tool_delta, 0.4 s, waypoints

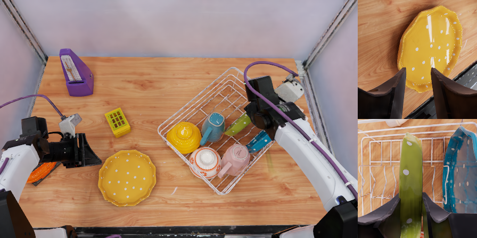R 267 700 407, 39 68 62, 68 24 -69, 25. L -253 801 272, 61 71 34, 78 -61 -13, 35. Camera 891, 2 88 47, 100 -2 0

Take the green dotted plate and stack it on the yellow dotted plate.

R553486453507506507475 L504507490500501492501
